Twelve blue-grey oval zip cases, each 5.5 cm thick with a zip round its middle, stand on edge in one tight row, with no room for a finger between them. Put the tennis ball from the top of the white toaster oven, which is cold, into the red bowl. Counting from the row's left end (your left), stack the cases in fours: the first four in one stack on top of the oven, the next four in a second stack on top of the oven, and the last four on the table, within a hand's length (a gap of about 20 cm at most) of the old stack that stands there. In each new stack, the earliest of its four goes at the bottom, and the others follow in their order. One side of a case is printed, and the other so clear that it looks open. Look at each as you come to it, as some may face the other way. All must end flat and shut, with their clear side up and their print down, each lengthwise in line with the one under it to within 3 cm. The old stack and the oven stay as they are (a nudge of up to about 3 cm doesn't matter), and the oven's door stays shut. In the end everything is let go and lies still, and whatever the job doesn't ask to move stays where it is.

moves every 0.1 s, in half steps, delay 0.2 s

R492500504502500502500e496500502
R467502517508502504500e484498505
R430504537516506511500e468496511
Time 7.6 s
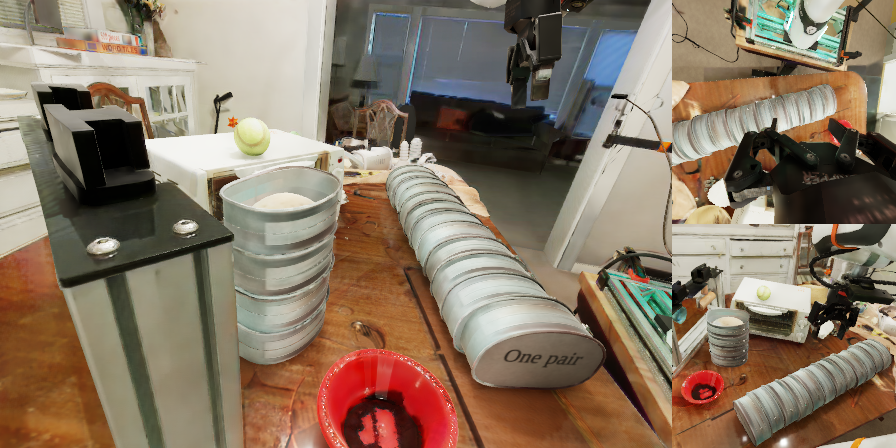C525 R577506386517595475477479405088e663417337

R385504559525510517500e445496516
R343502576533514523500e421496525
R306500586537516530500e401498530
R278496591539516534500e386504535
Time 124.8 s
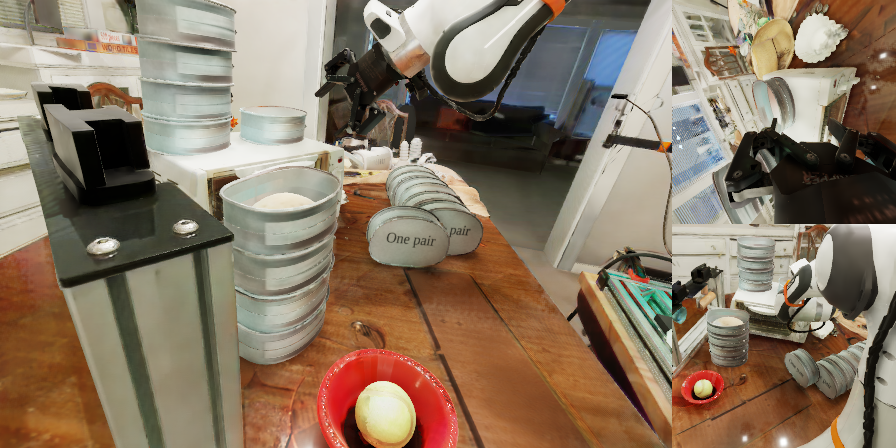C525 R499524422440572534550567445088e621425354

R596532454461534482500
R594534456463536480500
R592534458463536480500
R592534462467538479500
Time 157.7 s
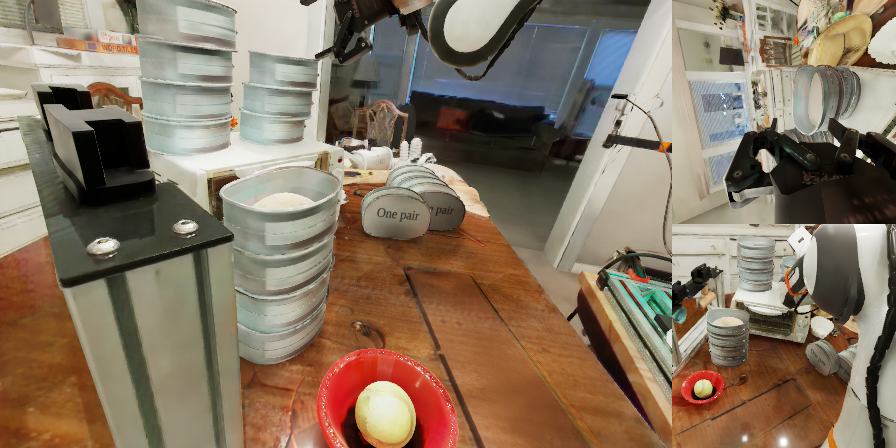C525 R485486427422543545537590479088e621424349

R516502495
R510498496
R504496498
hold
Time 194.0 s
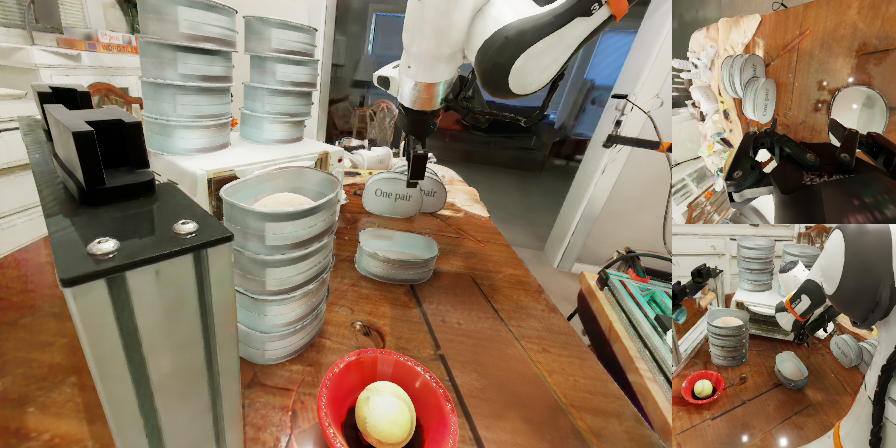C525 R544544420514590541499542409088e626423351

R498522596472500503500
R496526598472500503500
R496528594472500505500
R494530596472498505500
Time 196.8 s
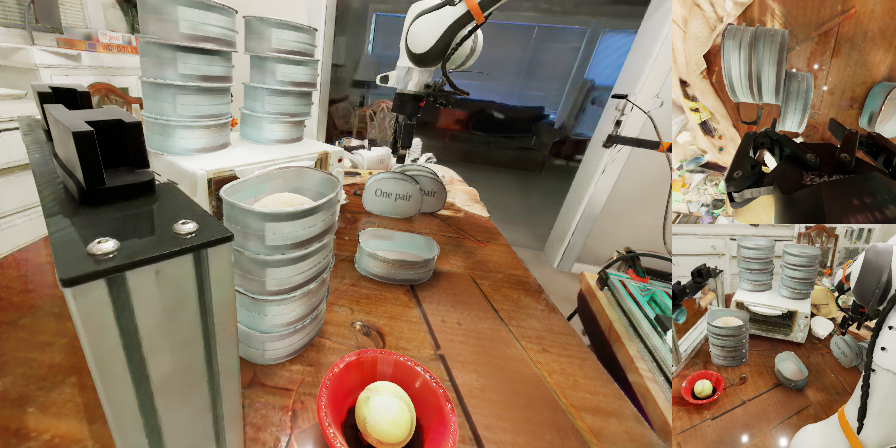C525 R546552462500600500497500400088e618438379

R500496498
R502496498
hold
R502498498
R502498498
R502498498
R502498498
R488522506500510500500
R472548511500520500500
R467554515500522498500
R469562515502516498500
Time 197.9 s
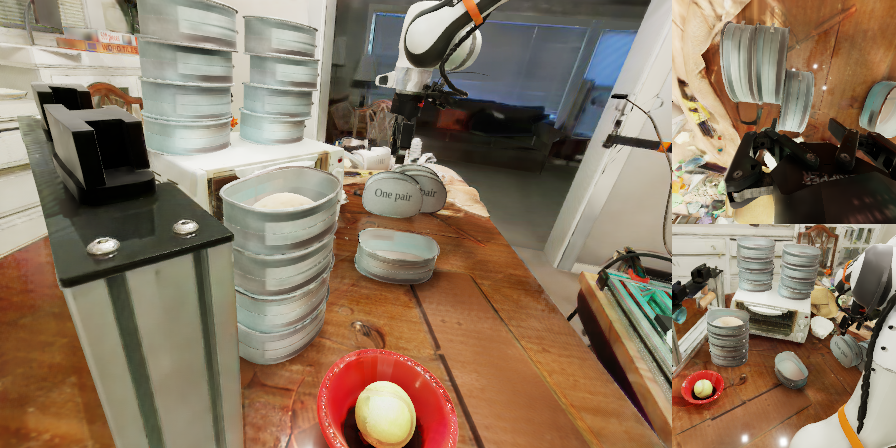C525 R545552462500600499495499400088e617439380

R475562517504512500500
R483560517504508500500
R487560519506506500500
R489550520506506500500
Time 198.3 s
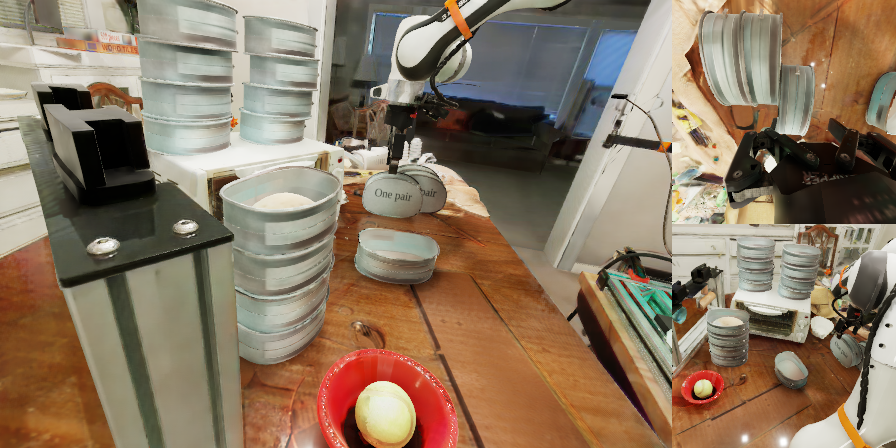C525 R543560462500600497490497401088e615443383

R489542520506506500500
R489528518506506500460
R489516518508506502460
R489510518508506502460
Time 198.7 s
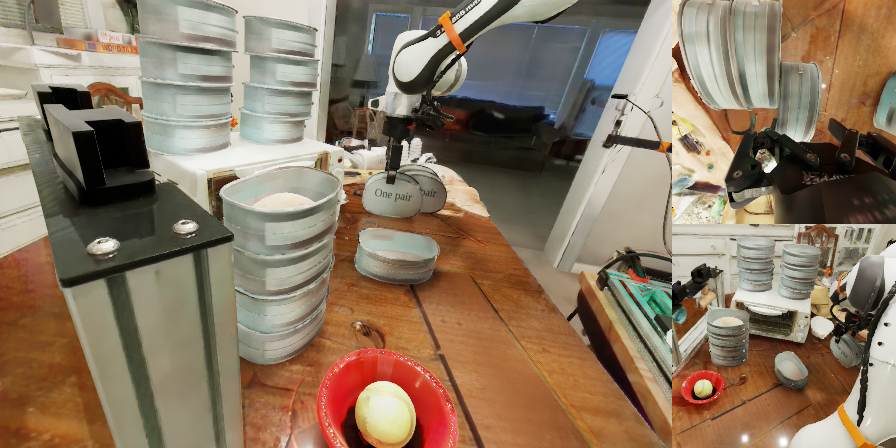C525 R543566462501600496490496401085e614445385

R489508516508506500460
R491508514506506500460
R493510514506506500460
R493510514506504500460
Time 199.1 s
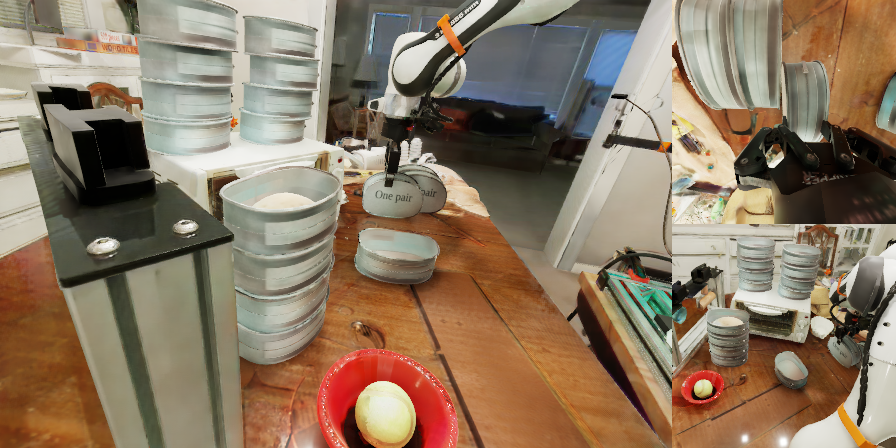C525 R542566463500600497489497401057e613446385

R496510512504502500460
R498510508
R500510508
R502510506
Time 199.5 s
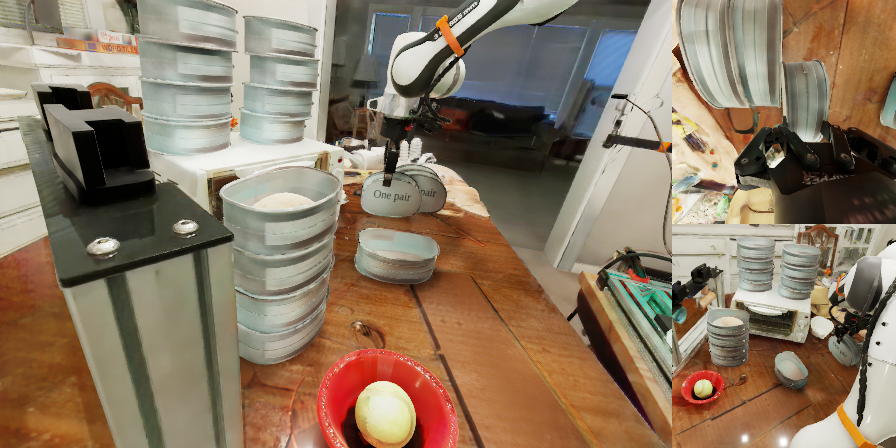C525 R541566463500600499488499401057e613446384

R502510504
R502468492
R501426478
R500392454514500493490
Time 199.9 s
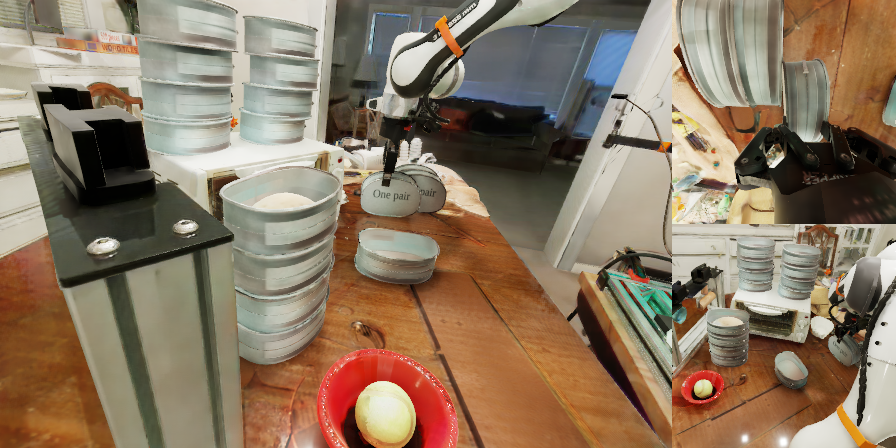C525 R541566464500600499487499401056e612445384

R501362428527498485490
R511382426523498485490
R521414431514498489490
R536452451504500492490
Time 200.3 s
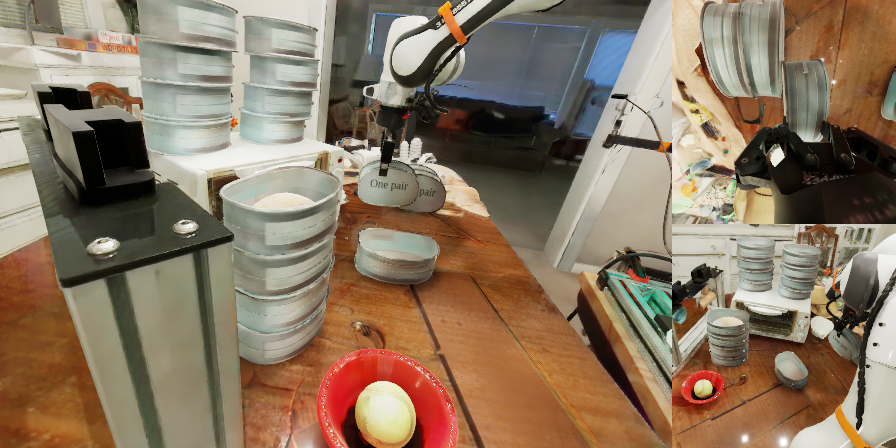C525 R536554461502600510488510401056e613442379

R547476474500500492490
R545486484498500494490
R537484483
R525482481
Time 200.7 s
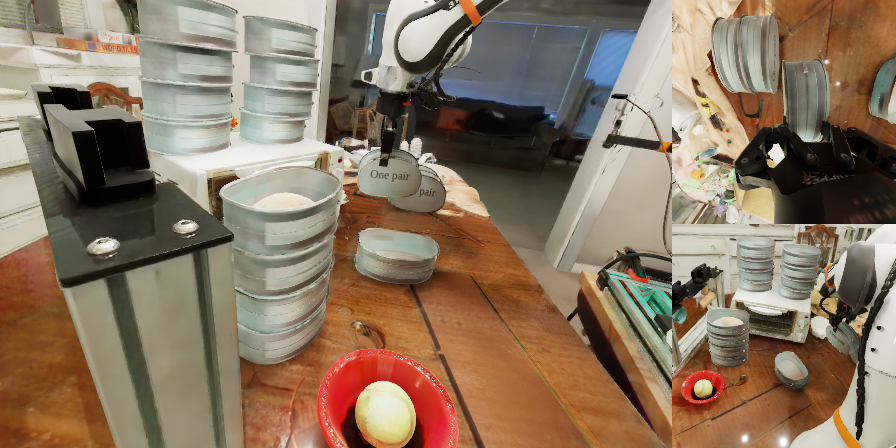C525 R537551458504599512487512402056e614437373

R517480483
R511486486
R504492490
R498500494
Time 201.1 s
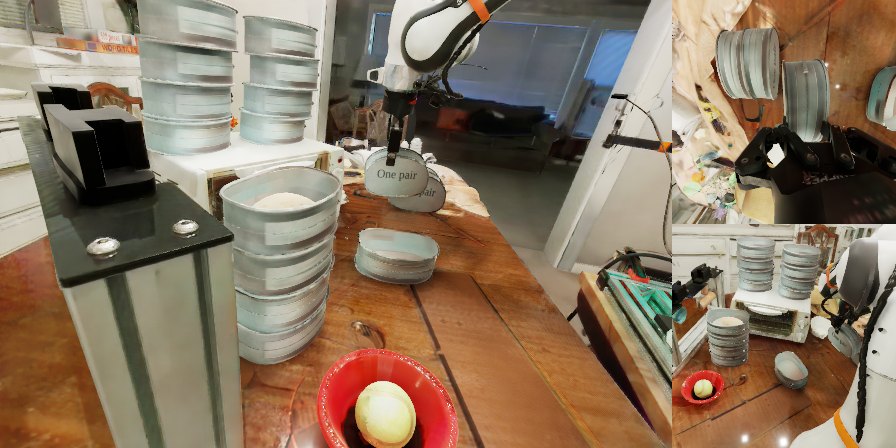C525 R541548456505599512488513402056e616435372

R496506500
R494506502
R496506506
R496506506
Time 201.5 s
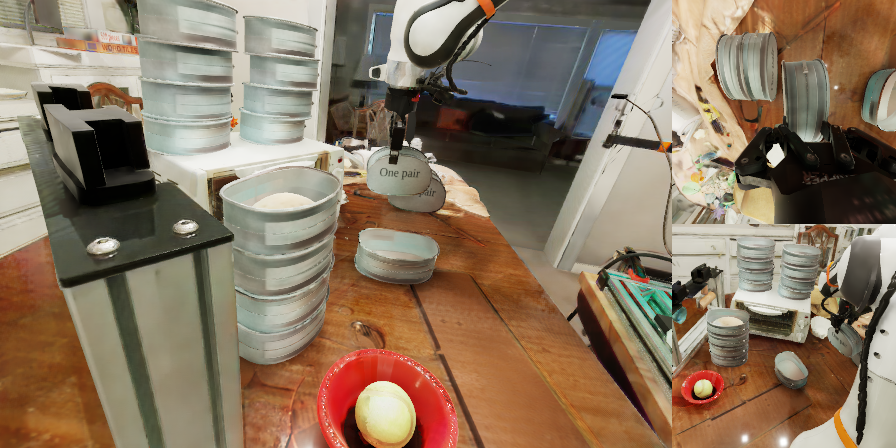C525 R541548455505599511488512401056e617434371

R496506506
R494504506
R494504506
R494502506
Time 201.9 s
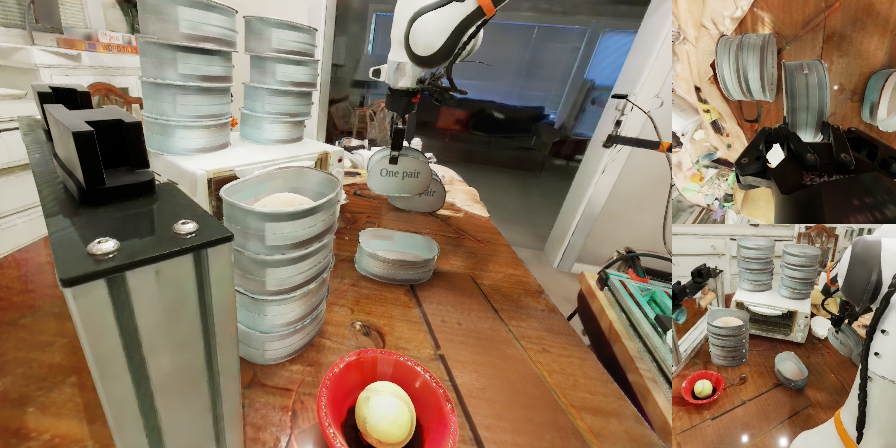C525 R541548455505599511488512401056e617434371

R494500506
R494500506
R496498504
R498500502
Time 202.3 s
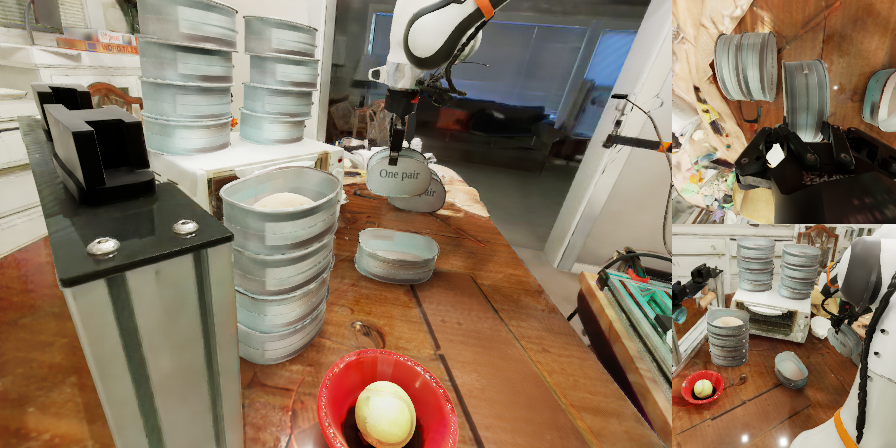C525 R541548455505599511488512401056e617434372

hold
hold
hold
R495474466514498495490
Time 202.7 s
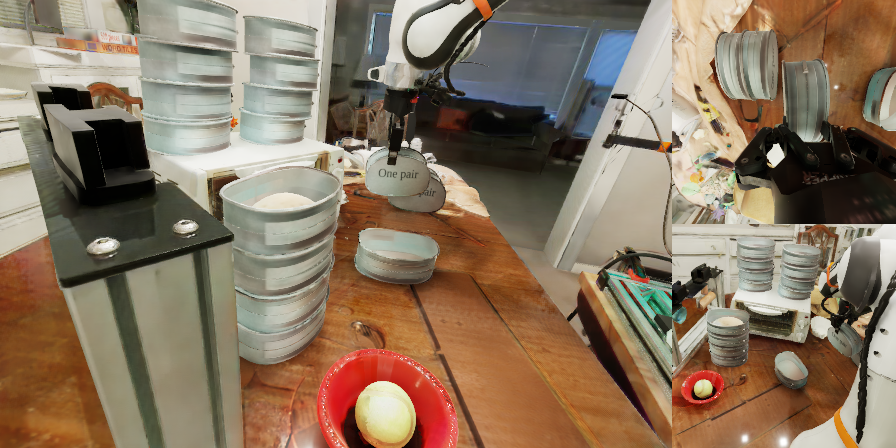C525 R541548455505599511488512401056e616434371

R493450432528498489490
R490442404537500487490
R495440382538500492490
R509446384536500493490
R521458391534500497490
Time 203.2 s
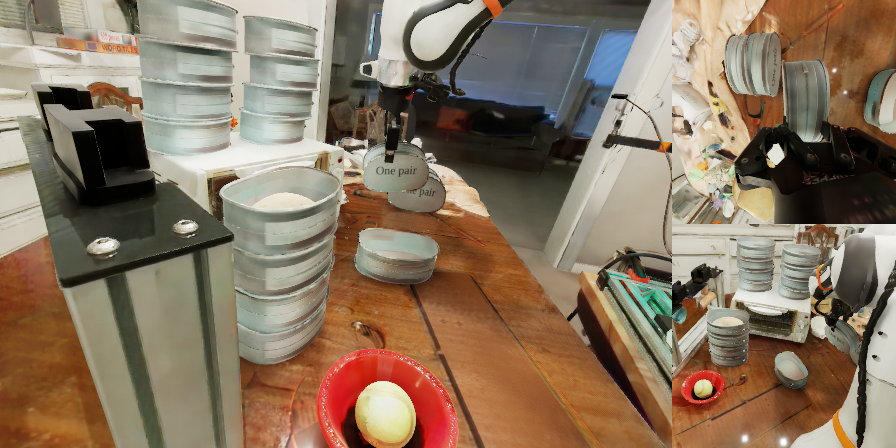C525 R536543447512596526493527404056e617431365

R526470395534500497490
R526478397534500499490
R524486395534498499490
R523490391534498501490
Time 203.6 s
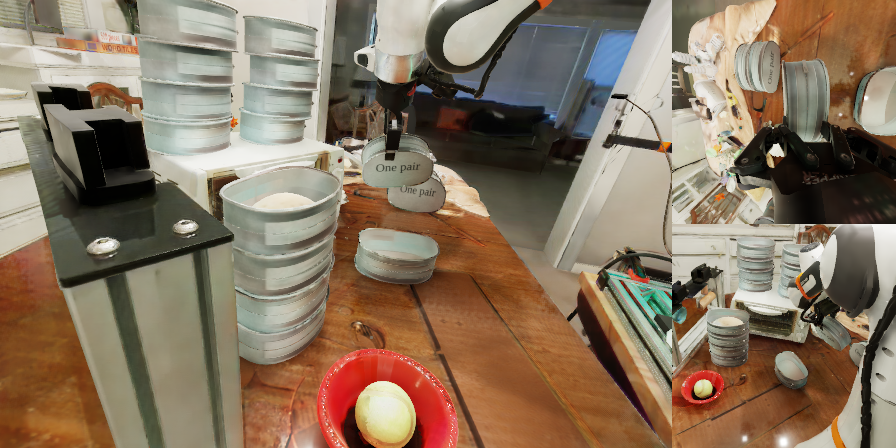C525 R534538433514589544497544410056e620426356

R522494393532498501490
R521498391532496503490
R520504393534494503490
R520506397534494503490
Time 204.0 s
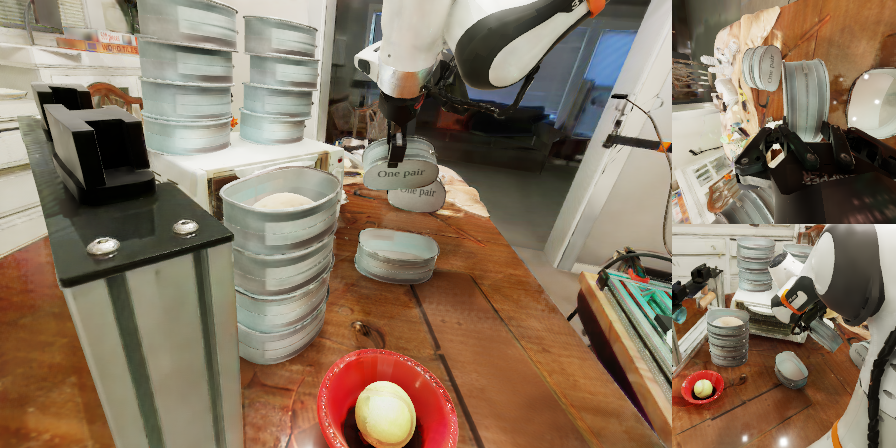C525 R534538419513580559501559419056e622424349

R520516397534494505490
R518522401534492507490
R516526405534492507490
R516538411540492510490
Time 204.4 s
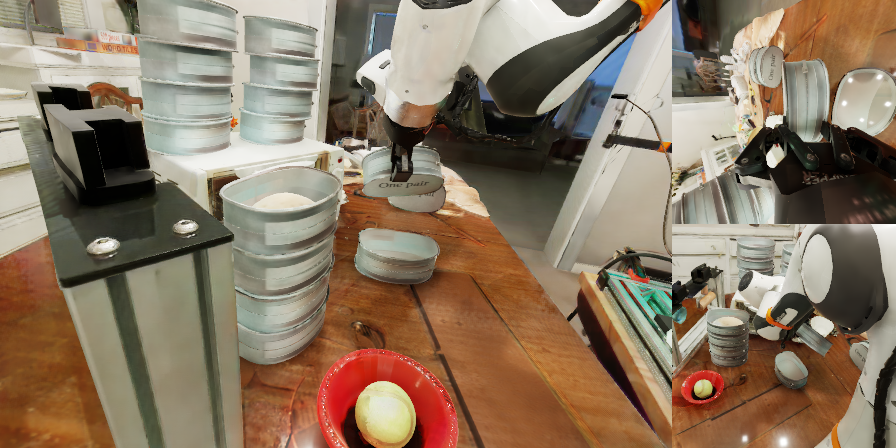C525 R533540404509568573504573431056e622423344

R513548416544494512490
R511566426548496512490
R511580436549496514490
R508586458536498511490
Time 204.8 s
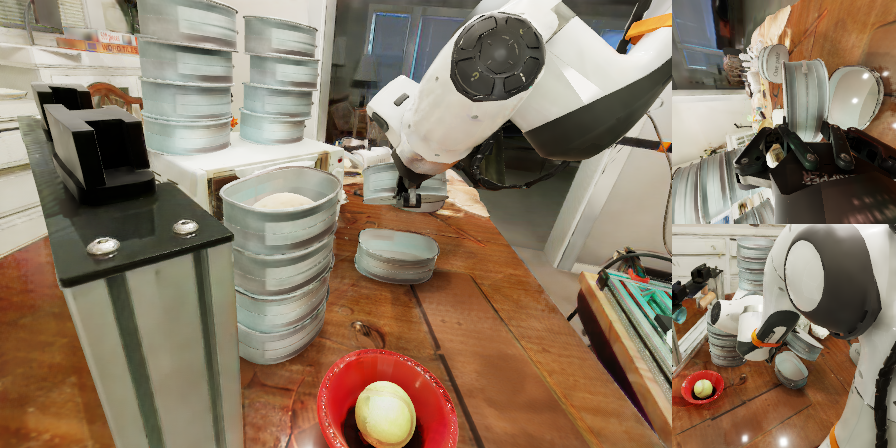C525 R533544392503551586504586449056e616426340

R505588478520500507490
R502568496508502504490
R500548506
R502528506
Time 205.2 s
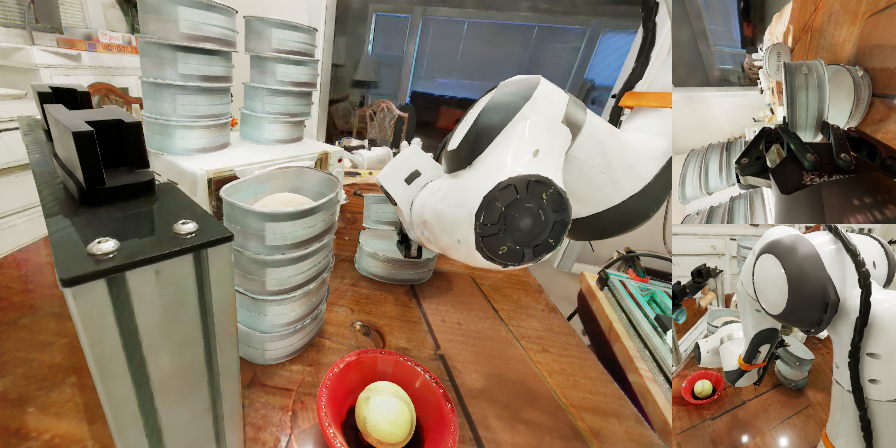C525 R534556386499538592502592462056e605433338

R504516504
R508508504502502504533
R510506504502502502533
R510504504502502502533
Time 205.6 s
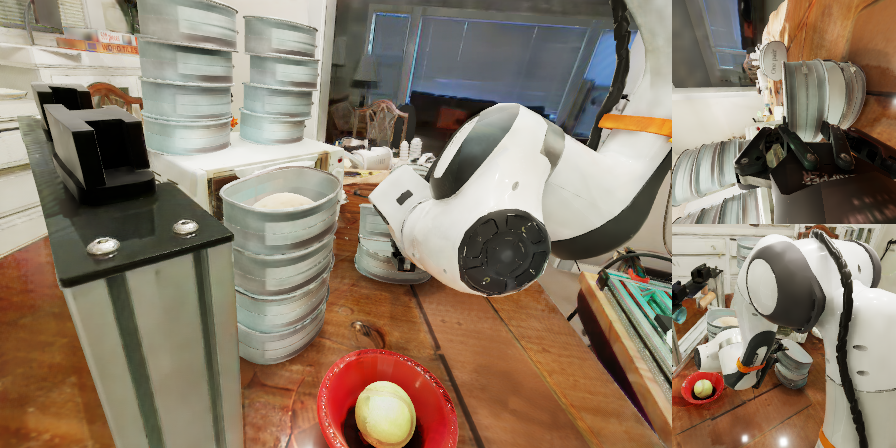C525 R533560386500538592502592462056e601436338

R510504504500502502524
R510506502500502502515
R510506502500500502507
R510504500
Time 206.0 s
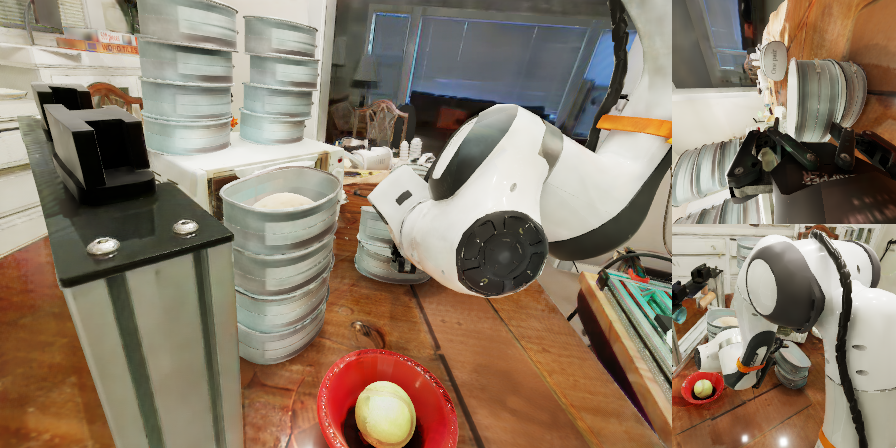C525 R533559387500538593501593462089e601436338

R508504498
R506502496
R504500496
hold
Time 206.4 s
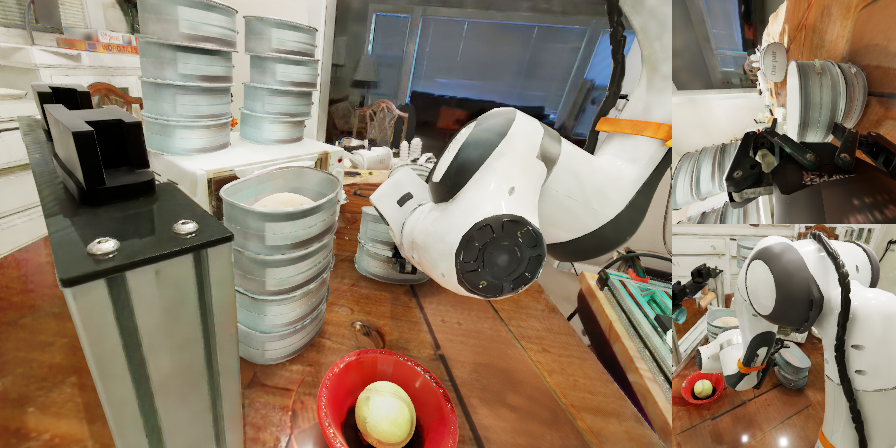C525 R534560387500537593500593463088e600436338

hold
hold
R499500514490500500500
R499502526480500499500
R500498512482500499500
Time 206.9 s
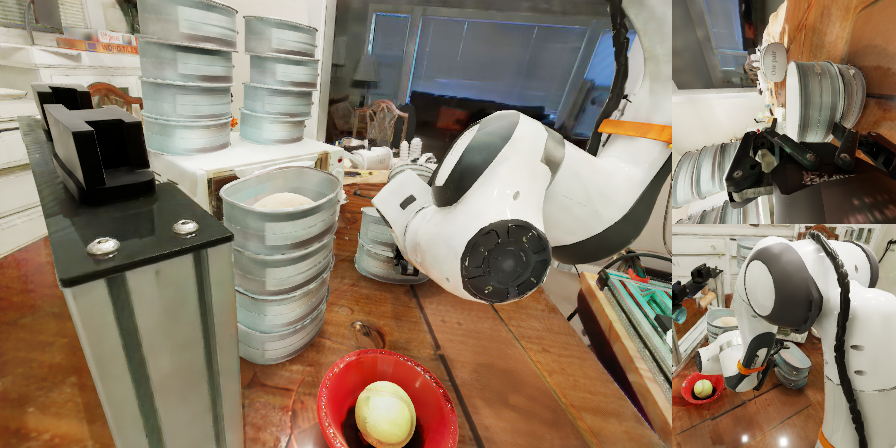C525 R534561387500538593500593462088e601436338

R502494494488500498500
R504492456492498496500
R505496430494498496500
R507498432496500496500
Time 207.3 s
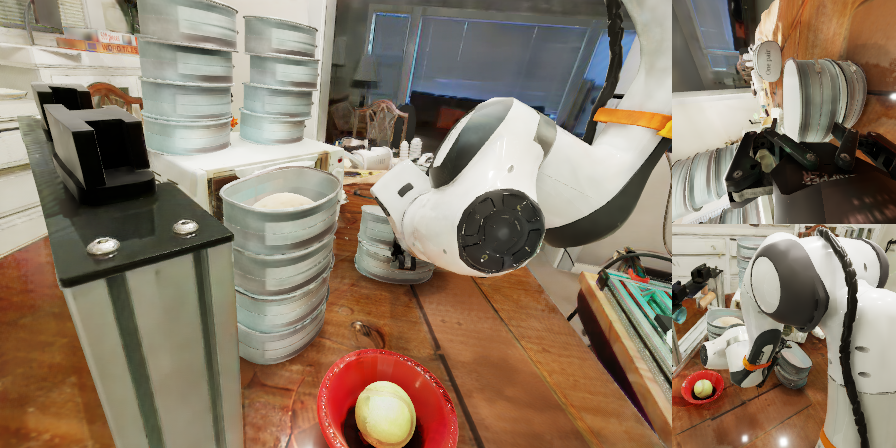C525 R533561388499543590498590457088e602434339

R509462424498502496500
R511426420500504496500
R512426440500506496500
R514440461500504494500
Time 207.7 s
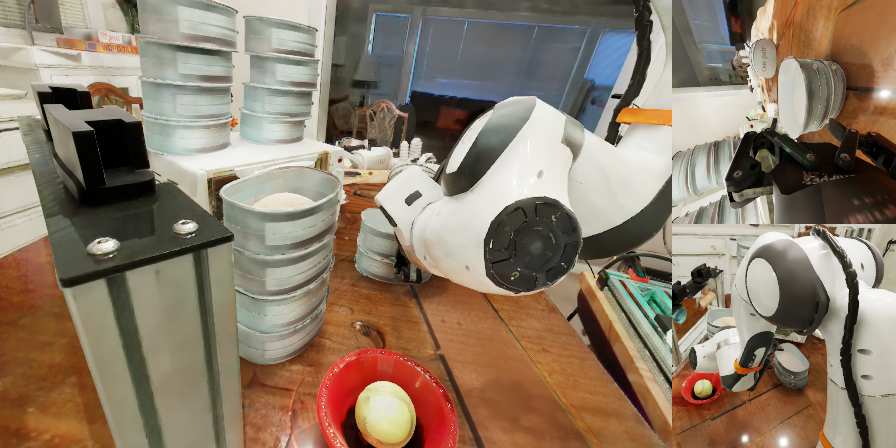C525 R533560377497545589499589455088e604433336

R517464485500504492500
R520484499500506490500
R520492501500506490500
R518494501500506492500
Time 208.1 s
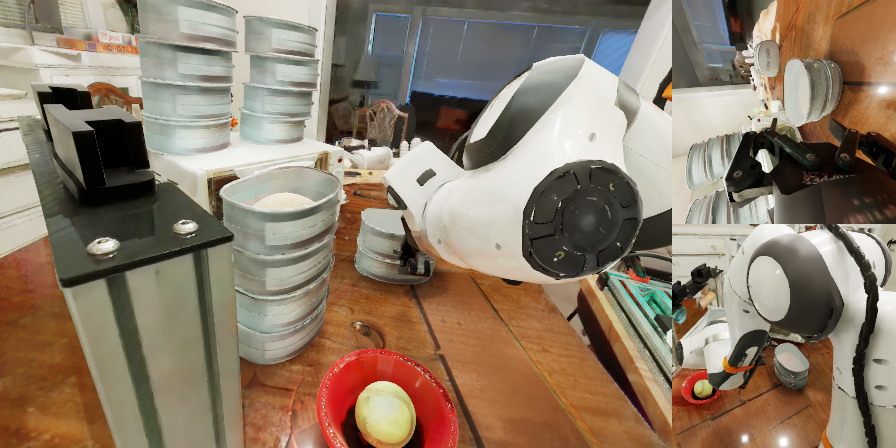C525 R532553372496545589498589455088e608430334

R512494498500504494500
R506494498
R500494498
R498496500
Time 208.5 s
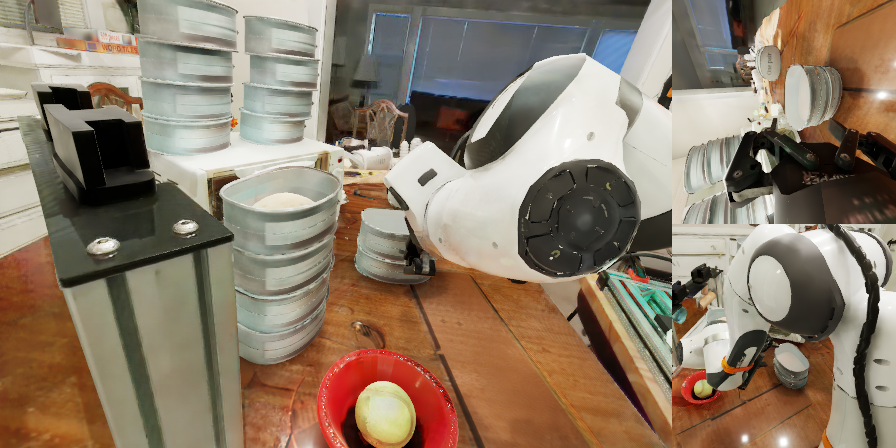C525 R534553373499545589500589455088e608430334

R496498500
hold
hold
hold
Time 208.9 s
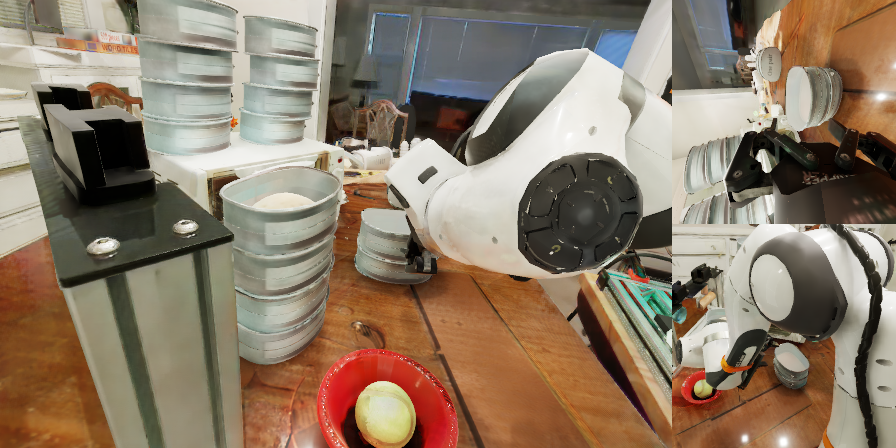C525 R535552373500545589500589455088e609430335

R504476512490500494500
R509454524478500489500
R516438543469502487500
R522430555463502486500
R535438568464502491500
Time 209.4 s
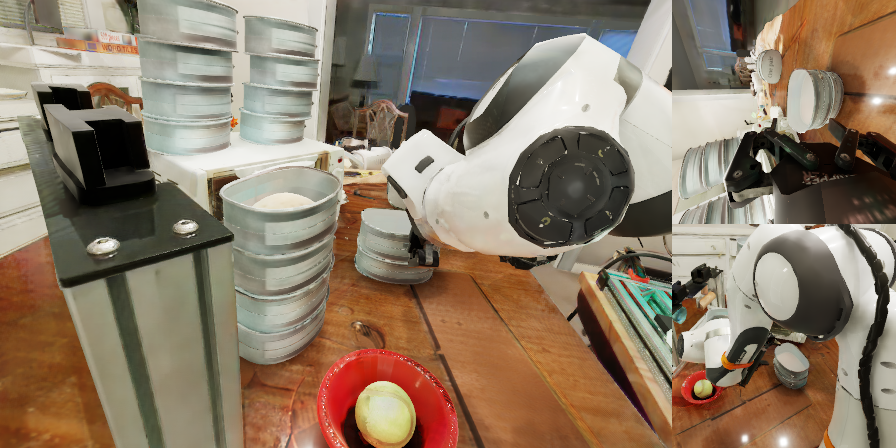C525 R535548375504550586504586450088e613427336

R545452574466504493500
R549468574468506495500
R549482576470506495500
R547490576470506497500
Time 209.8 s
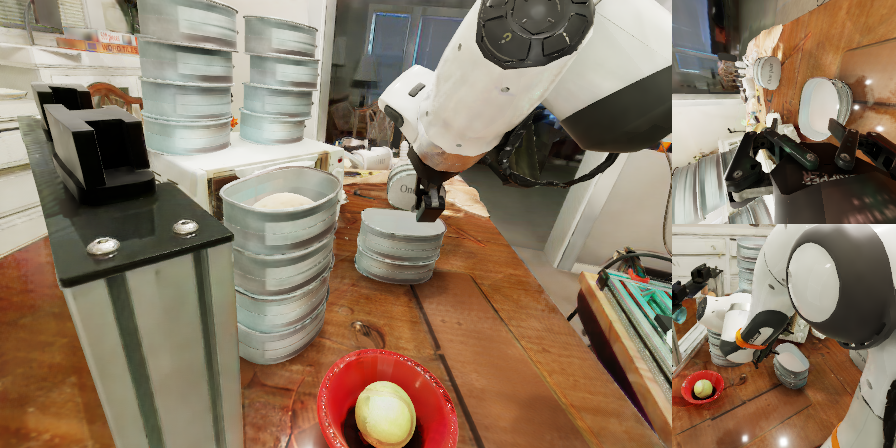C525 R540538386511563577506577436088e625422339

R545496576472508499500
R545502578470508499500
R543504580470508501500
R541506578472508501500
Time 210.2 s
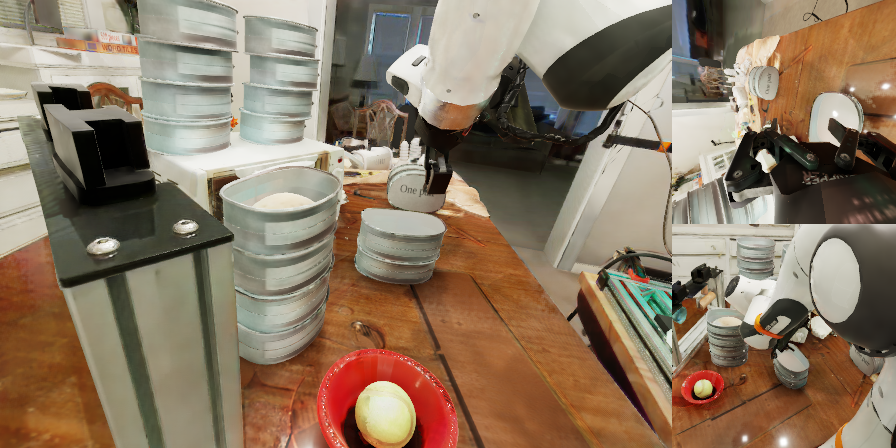C525 R546536398518572567505567426088e632420341

R539508580472506503500
R539510582472506505500
R535512579474506505500
R535512583474506507500
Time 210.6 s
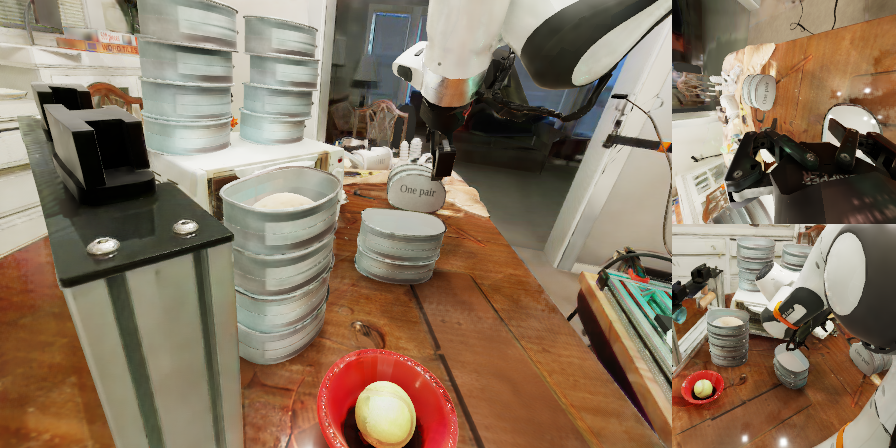C525 R553536411522581555502556417088e635419343

R531514585476506507500
R527514585476506509500
R526518587476506509500
R524524591476506509500
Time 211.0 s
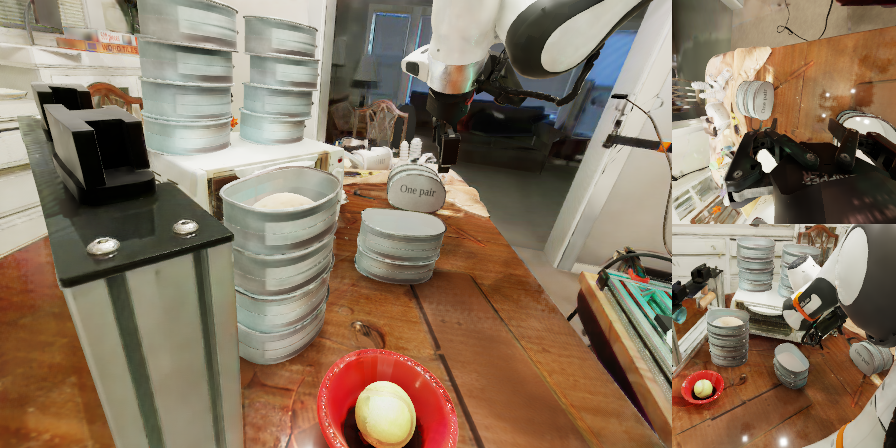C525 R560536422523587543497545411088e637419346

R522528593478506509500
R522532597478504509500
R522534599480504511500
R522534599480504511500
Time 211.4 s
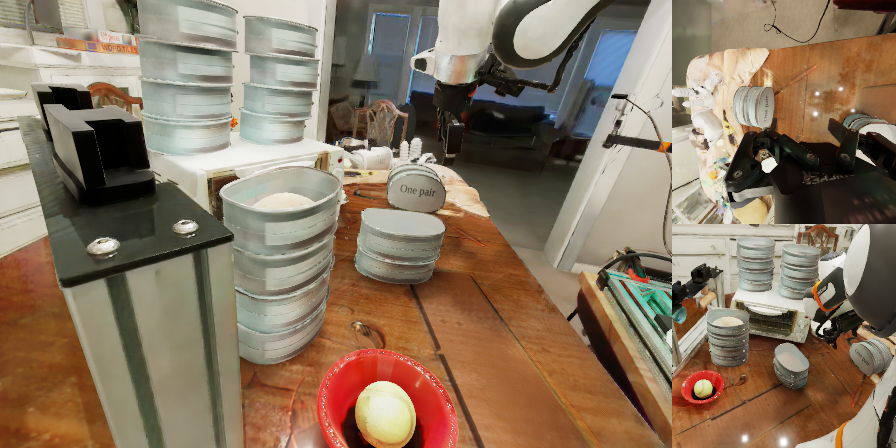C525 R566538434520593530492532406088e637420350

R524534601482504511500
R524536603482502511500
R524536603484502511500
R526538605483502513500
